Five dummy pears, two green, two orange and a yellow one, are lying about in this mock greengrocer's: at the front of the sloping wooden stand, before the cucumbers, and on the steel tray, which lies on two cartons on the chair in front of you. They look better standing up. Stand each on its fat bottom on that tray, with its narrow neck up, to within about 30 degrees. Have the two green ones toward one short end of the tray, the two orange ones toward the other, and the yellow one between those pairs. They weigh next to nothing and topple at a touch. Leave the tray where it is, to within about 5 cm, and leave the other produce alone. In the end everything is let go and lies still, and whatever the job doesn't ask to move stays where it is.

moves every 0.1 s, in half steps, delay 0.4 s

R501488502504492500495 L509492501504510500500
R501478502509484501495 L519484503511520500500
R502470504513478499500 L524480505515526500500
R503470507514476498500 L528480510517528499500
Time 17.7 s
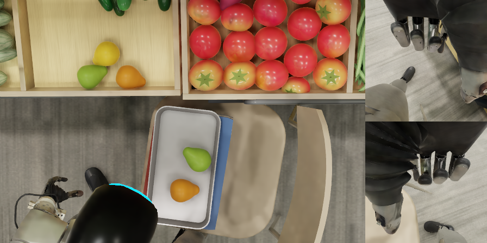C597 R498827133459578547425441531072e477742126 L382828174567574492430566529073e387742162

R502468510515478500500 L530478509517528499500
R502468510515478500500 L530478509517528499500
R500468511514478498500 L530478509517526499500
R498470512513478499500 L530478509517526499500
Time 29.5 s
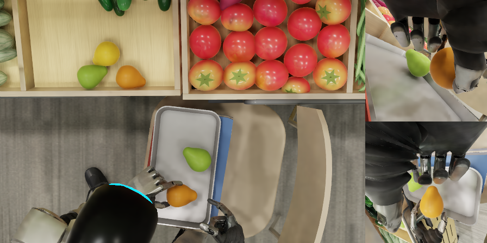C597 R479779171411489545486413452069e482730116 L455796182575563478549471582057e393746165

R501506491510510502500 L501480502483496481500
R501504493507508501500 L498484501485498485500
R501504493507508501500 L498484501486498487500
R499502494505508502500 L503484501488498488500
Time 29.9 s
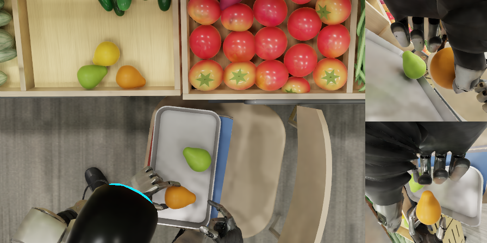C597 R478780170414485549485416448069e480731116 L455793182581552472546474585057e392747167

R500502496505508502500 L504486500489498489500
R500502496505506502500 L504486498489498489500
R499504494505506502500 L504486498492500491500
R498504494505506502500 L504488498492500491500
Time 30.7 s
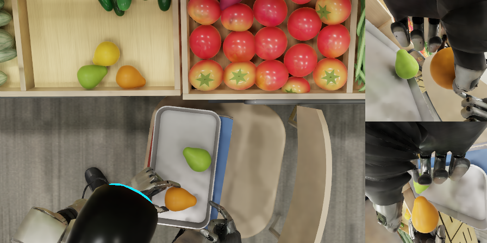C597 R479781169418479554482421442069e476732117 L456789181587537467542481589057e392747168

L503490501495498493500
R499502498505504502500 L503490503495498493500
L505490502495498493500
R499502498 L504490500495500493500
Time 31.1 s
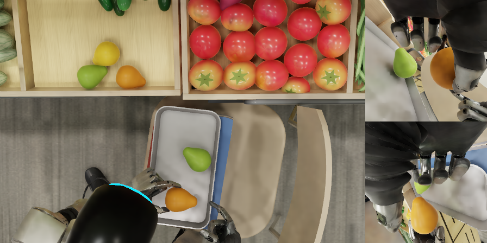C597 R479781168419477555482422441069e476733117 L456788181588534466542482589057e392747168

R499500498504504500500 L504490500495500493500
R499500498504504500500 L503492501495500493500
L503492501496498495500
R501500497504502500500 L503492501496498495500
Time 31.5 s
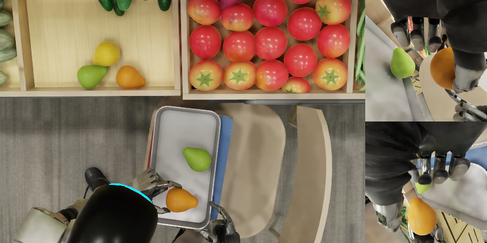C597 R479781168420476556481423439069e475734118 L457787181589531465541483590057e393747168

L503490501496498495500
L501492502498498494500
L501492502
L501494502
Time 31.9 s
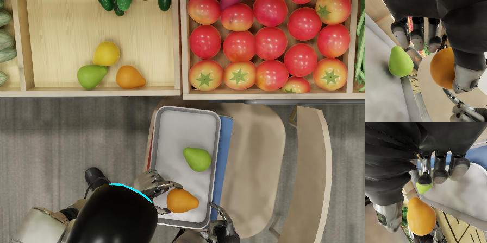C597 R478781168421474556480424438069e474734118 L457787181589529464541485590057e393748168

L501494502
L501496502
hold
hold
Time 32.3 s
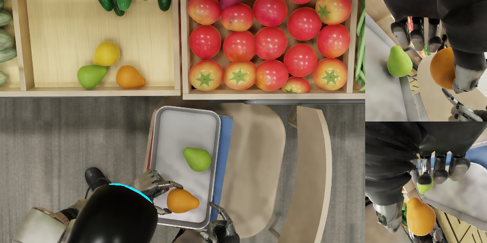C597 R479781168422474556480425437069e474734118 L458786181589528464541485590057e393748168

hold
hold
hold
R494502511502496499495
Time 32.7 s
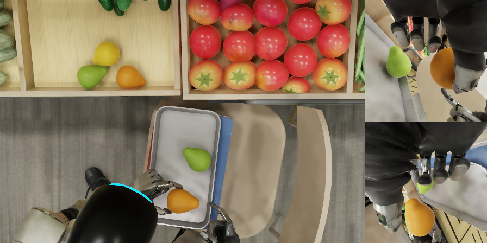C597 R479781167422474557480425437069e474735119 L458786181590526465540485590057e393748168

R488504523502490499495
R481508528502486499500
R479508526502484499500
R480508526502484499500
R484508520502486499500
R479506518500488500495
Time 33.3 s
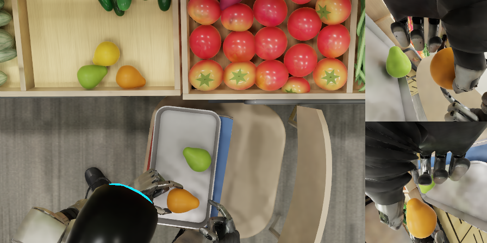C597 R478781170421473554481426435065e475736120 L458786181590526465540485590057e393748168

R474504515500490500495
R477502512500492500493
R474500511500496500493
R470498511500498500494
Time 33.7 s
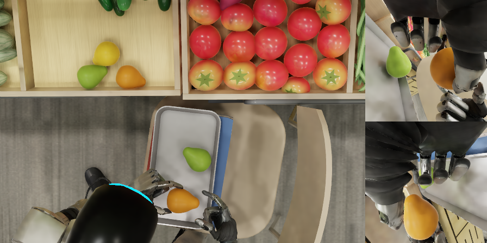C597 R475782175416472547486428432063e476738122 L458786181590526465540485590057e393748168

R475498506
R486500504499496498493
R494500501497496499495
R494500501498498501493
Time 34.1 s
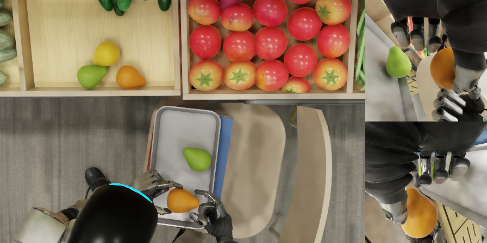C597 R472782177415472545488428432053e475738123 L458786181590526465540485590057e393748168

R495500498498498501493
R496502500500498500493
R496502500500498500493
R496500500500498500493
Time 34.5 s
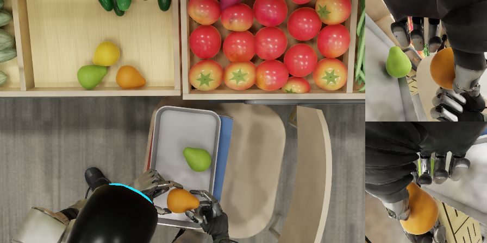C597 R470782178415472545488428432046e474738122 L458786181590526465540485590057e393748168

R497500499500498500493
R497500499500498500493
R499500498500498500495
R499500498500500500495
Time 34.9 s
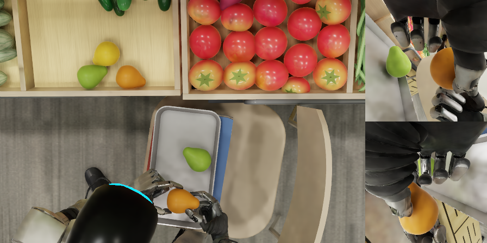C597 R470782178415472545488428432036e474738122 L458786181590526465540485590057e393748168

R500500500500500500507 L500498500500500500518
L500500500500500500518
L500498500500500500509
hold
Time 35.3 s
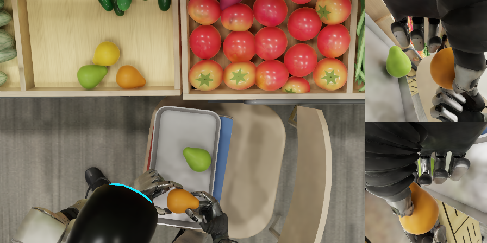C597 R470782178415472545488428432035e474738122 L458786181590526465540485590057e393748168

hold
hold
hold
R502502499498500496500 L488498503
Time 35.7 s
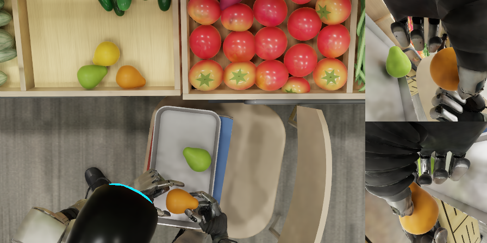C597 R469782178415472544489428432035e474738122 L458786181590526465540485590068e393748168

R501502497498500494500 L479496507
R501502497497498493500 L476492510
L481494510
R505504496498498486500 L484494509
R505506491496498480500 L483494507
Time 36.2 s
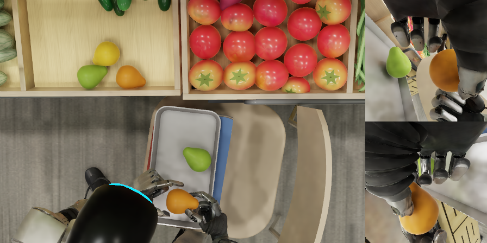C597 R469782177414473544488427432035e474738122 L457785181590526465540485590069e393747168

R505504491498496479500 L485496506
R506504493497496473500 L490496507500500500496
R506504493496494469500 L492498506
R506504493496494469500 L492498506
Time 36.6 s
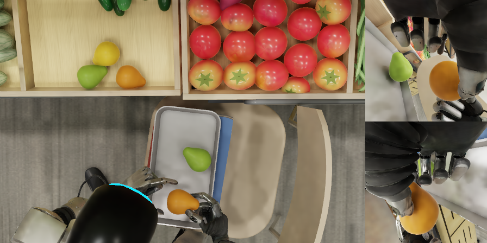C597 R470783176413479545484426434035e474737121 L454784182590526464540485590069e390746168

R505504496497494467500 L494500502
R504506494498494464500
R501502497500494470500
R500500500501492467500
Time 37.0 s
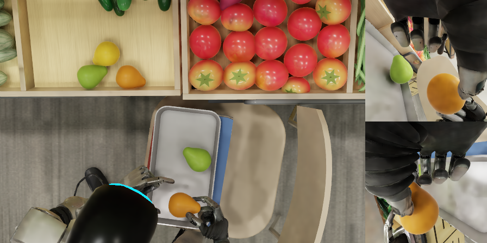C597 R470784174410495543473428436035e473734119 L452784183590526464541485590069e388746168

R502502499500492463500
R500500500501492471500
R500500500502492469500
R500500500501490462500
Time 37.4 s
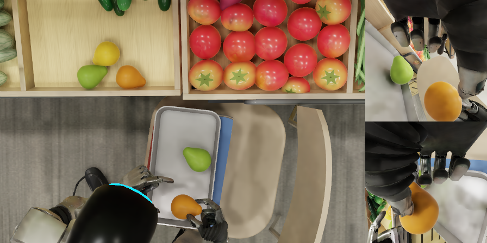C597 R471786173410514541461432438034e471732116 L452783183590526464541485590069e388746168

R497500499501492471500
R499498503503490471500
R498500501504490464500
R497500499505488455500
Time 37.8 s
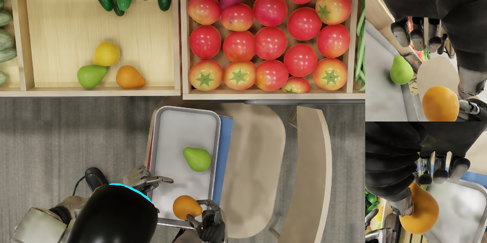C597 R471786172413532538451440437034e469730115 L452783183590526464540485590069e388745168

R497500499505486455500
R498498501506484454500
R496498502506484454500
R496498502506484454500
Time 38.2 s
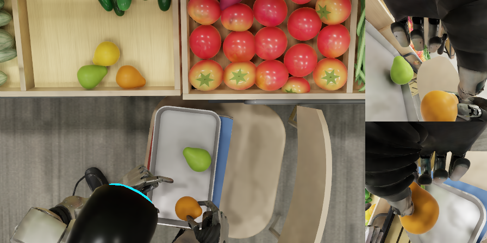C597 R471787172420549534442451434034e466727114 L451783183590526464540485590069e388745168

R496500502507484456500
R496498502505488470500
R496500500504488472500
R495500498505488470500
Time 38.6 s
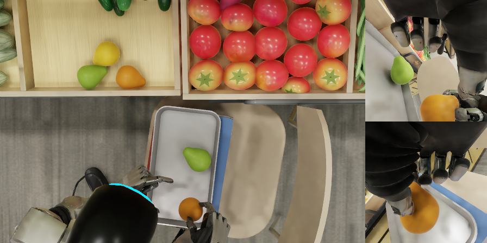C597 R472788171435570530436470429034e462725114 L451784183590526464540485590069e388745168

R497500499504490474500
R497502497501492478500
R497502497502492480500
R495502498503494486500
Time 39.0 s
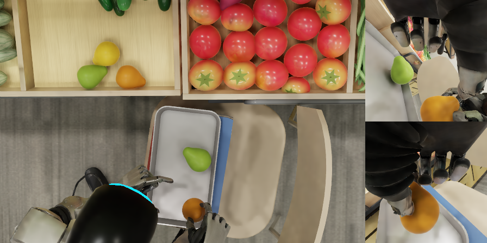C597 R472788170450582528436486424034e459724114 L451784183590526464540485590069e388745168

R495502498501496493500
R496500500
R496500500
R496500500
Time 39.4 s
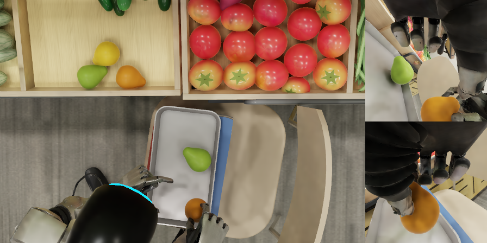C597 R473789170461588528438497421034e458723114 L451784183590526464540485590068e388745168

R496498500
R496500500
hold
hold
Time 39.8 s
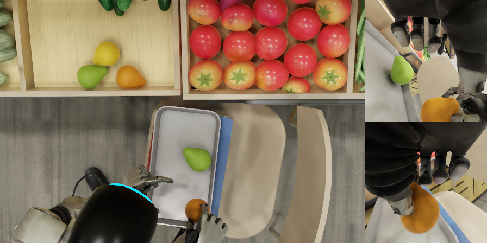C597 R472789170462588527439499421034e457723114 L451784183590526464540485590068e388745168

hold
hold
R500510500502484504500
R497522499505470507500
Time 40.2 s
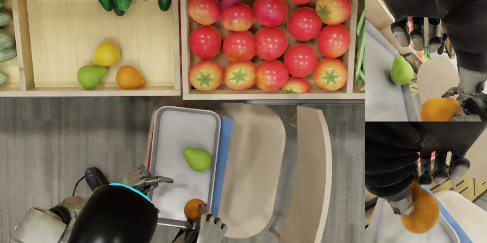C597 R472789170462588527439498421034e458723114 L451784183590526464540485590068e388745168

R494530496506466508500
R497534493505472507500
R498528494502478506500
R499524494500488504500
R499520494
R500518496
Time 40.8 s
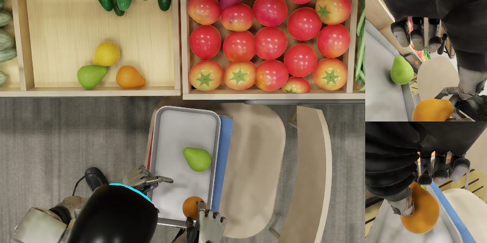C597 R471793170455587522454500411034e465727114 L451784183590526464540485590068e388745168

R501516497
R502512499
R502510499
R499506498
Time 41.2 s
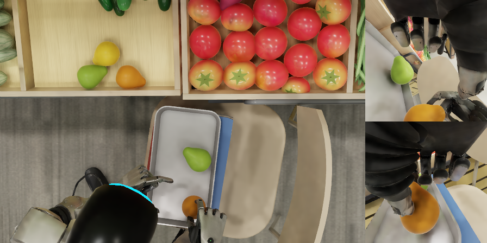C597 R471797170452586520461499408034e470730115 L451784183590526464540485590068e388745168

R499504498
R500502500500498500536
R502502499500498500536
R502502499500498500516
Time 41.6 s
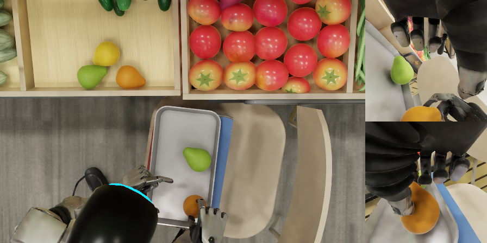C597 R471799170452586520460499408034e471732116 L451784183590526464540485590068e388745168

hold
hold
hold
hold
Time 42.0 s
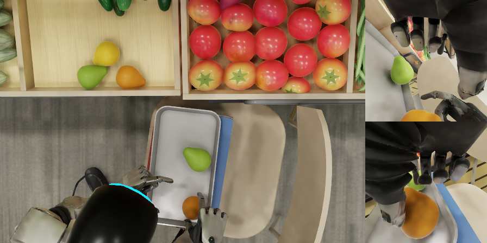C597 R471799169452586520461499408062e471732116 L451784183590526464540485590068e388745168

R504488498 L505496511501502502500
R506476498 L509492520499506503500
R508468499 L513488531499508503500
R512464503 L515486535499508503500
R512466502503502501500 L515484535499508503500
R513468505504502509507 L515484535499508503500
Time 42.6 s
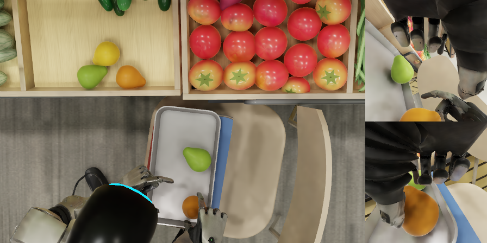C597 R471798169452586519462499407063e471731116 L452783184589527463542486590068e388745169

R515472509504502516507 L516484537501508502500
R517474514506504524500 L516484537501508502500
R518476521506506530500 L516484537501508502500
R519482524504510535500 L516484537499506503500
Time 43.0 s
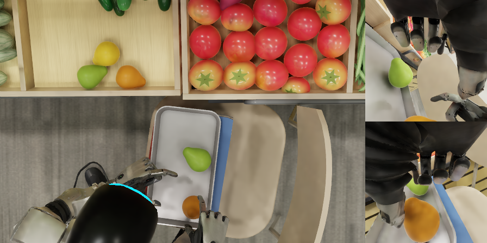C597 R472793168451585519463499407065e471728114 L454782188585529457548489587068e387745170

R519484524500510535500 L516484537499506503500
R518488527496512532500 L514484538498508501500
R517488530495512528500 L515484539500508500500
R517490530494514527500 L514484538500508500500
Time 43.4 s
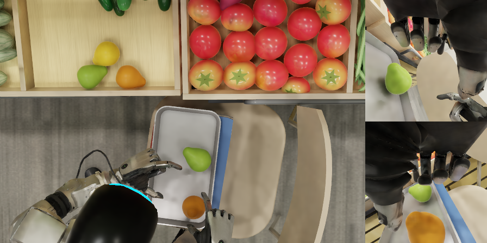C597 R474789171439577521462496407068e476728114 L456780193582531451554491584068e386746173

R515494531489514520500 L516482537500508500500
R514494533487512516500 L514482538498510501500
R513496536486512513500 L515480539498510501500
R512496534486512513500 L515480539498508501500
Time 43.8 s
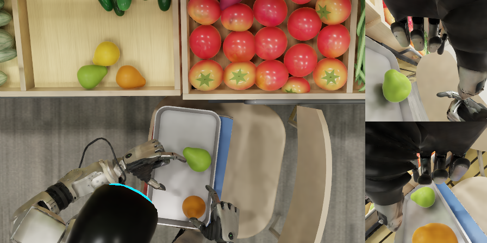C597 R476787176427564523459486410068e480730116 L458779198578531446559493581068e386747178

R509498535485512506500 L515480539500510500500
R506498534485512500500 L514480538500510500500
R505498533485510495500 L513480536497510499500
R505500528485508495500 L510484533497508499500
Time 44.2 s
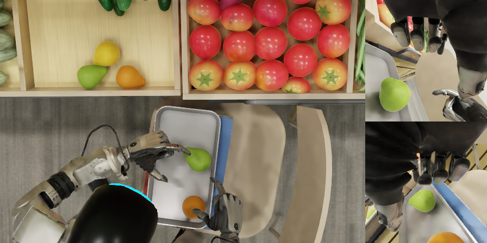C597 R478787181422559523456475414068e481733118 L460777203573532440564496576068e387747183

R506500524487508495500 L509486531498508501500
R504500520490506491500 L509486527498508501500
R502500519492504486500 L509484527497508499500
R502498519494504485500 L509484527499506498500
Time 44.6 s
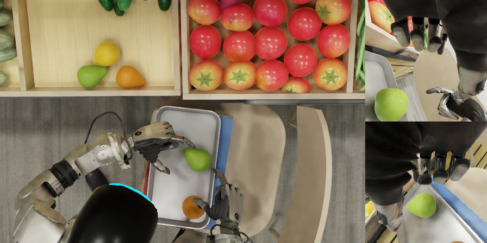C597 R478786187423560522451466420068e479735120 L462775208568532434570498571068e389748188

R502498519494504485500 L508484525499506498500
R501498517496502484500 L507482521499506498500
R499498513499500483500 L507482521499506498500
R498496512500500485500 L507484521499506498500
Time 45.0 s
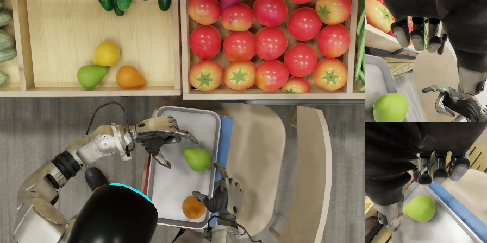C597 R478787190427565521446464424068e477738122 L463774211564531430574500567068e390748193

R501494513500500485500 L508484523499506498500
R501494513501500487500 L507484521501506497500
R501494513501500487500 L506482519
R500494511502502490500 L505484517503504497500
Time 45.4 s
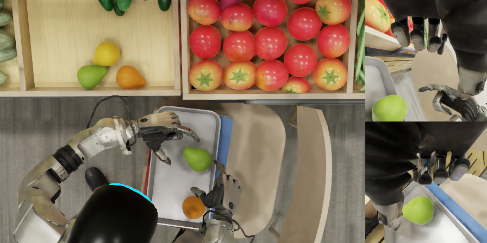C597 R478788192433571519443466425068e476739123 L464773213560530426577502563068e392747196

R500494511502500490500 L506482519501504497500
R502494510504500490500 L506482519
R502494510504500490500 L506482519500504496500
R499494509504500490500 L506484519
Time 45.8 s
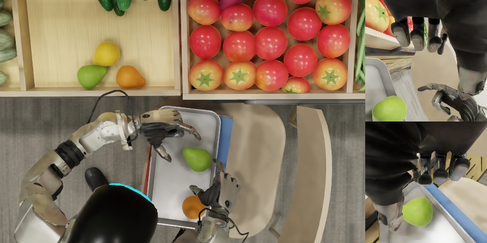C597 R477788193438576518441469426068e474740124 L464772214557530423580504560068e393747198

R499494507502500490500 L506482519500504496500
R499494507502500490500 L507482517
R501494508502500490500 L508480518502504495500
R501494508502500490500 L508480518
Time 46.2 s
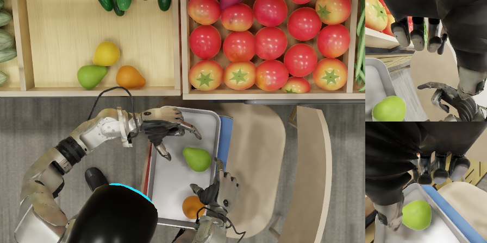C597 R478788193442580519439473426069e473740124 L464772215554529421582505558068e394747200

R501494508503500492500 L508480518503504497500
R499494509503500492500 L508482518501504497500
R499494509502500490500 L508482518
R501496506503500492500 L506482519500502496500
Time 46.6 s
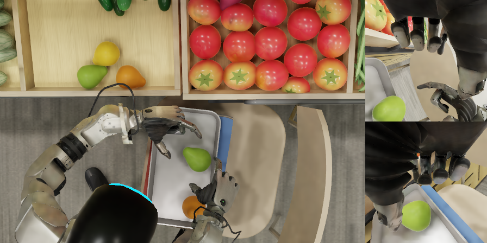C597 R477788194446582518438476426069e472740124 L464772216551528419583506555068e395747201

R501496506502500495500 L507482517
R501496506 L507482517502498495500
R501494506 L508482514504498494500
R501494506 L508482514504498494500
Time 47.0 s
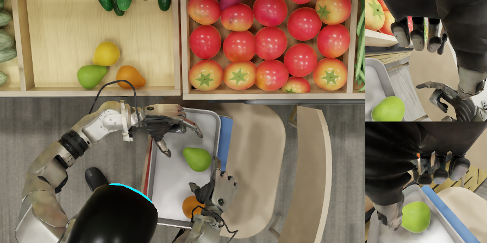C597 R477788194450585518437479425069e472740125 L465771217549528417585507552068e396746203

R502496504 L506482515504498494500
R502496504 L505486511502498495500
R501496502 L503490507
R501498502 L502492504
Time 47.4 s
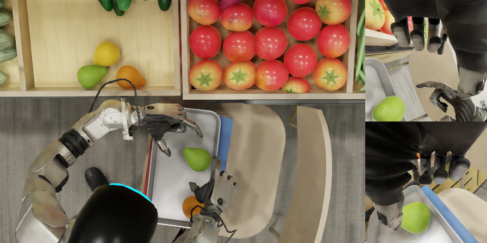C597 R477788194451585518437480425069e471740125 L465771217548527417585507552068e396746203

R501498502 L501496502
hold
hold
hold
